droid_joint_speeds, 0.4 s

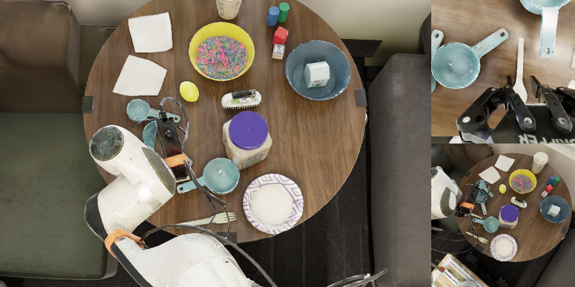R joints 12 -4 25 -128 -9 120 -65, 418 274 52, 6 -14 -99, -95 -30 -1, 37. Camera 147 117 1219, 30 1 -95, 4 -100 0

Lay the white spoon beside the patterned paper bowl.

[0.00, 0.01, 0.00, 0.00, -0.01, 0.00, 0.01, 0.58]
